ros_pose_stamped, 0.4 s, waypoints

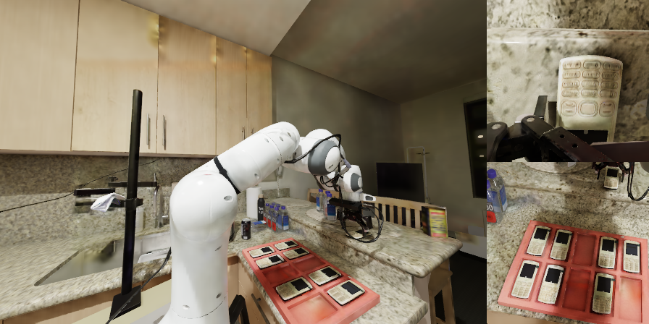R 769 -111 135, 2 0 -100, 28 96 1, 86. Camera -126 -287 467, 65 76 5, 76 -65 -1
pose: {position: {x: 0.7690, y: -0.1109, z: 0.1348}, orientation: {x: 0.140, y: 0.990, z: 0.002, w: 0.008}}
gripper: {position: 0.0858}

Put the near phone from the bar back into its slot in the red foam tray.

pose: {position: {x: 0.7694, y: -0.1170, z: 0.1354}, orientation: {x: 0.146, y: 0.989, z: -0.003, w: 0.001}}
gripper: {position: 0.0862}
